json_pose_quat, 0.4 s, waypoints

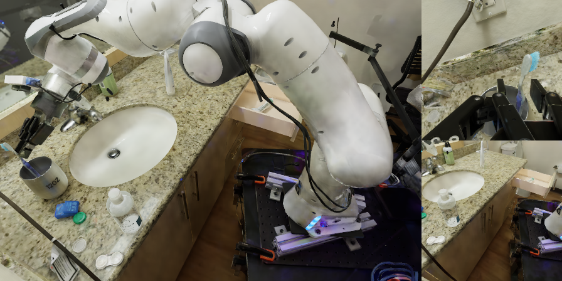R 6 787 149, -84 30 -45, 47 82 -32, 35. Camera -356 276 608, 68 4 -73, 6 -100 0
{"arm": {"position": [0.006, 0.787, 0.149], "rotation": [0.525, -0.296, -0.798, 0.004], "gripper": 0.035}}

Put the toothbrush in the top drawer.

{"arm": {"position": [-0.003, 0.796, 0.138], "rotation": [0.527, -0.291, -0.798, -0.009], "gripper": 0.036}}
